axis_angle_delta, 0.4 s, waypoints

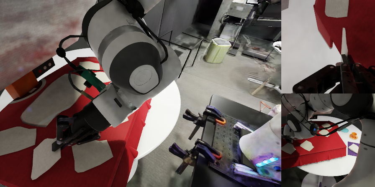R 554 386 177, 49 65 -58, -34 -47 -82, 2. Camera 327 446 526, 29 -67 -69, -87 -48 10

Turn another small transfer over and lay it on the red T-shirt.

position: 1.9 0.9 -1.3; rotation: 0.49 0.35 -0.80 1.4; gripper: 0.0
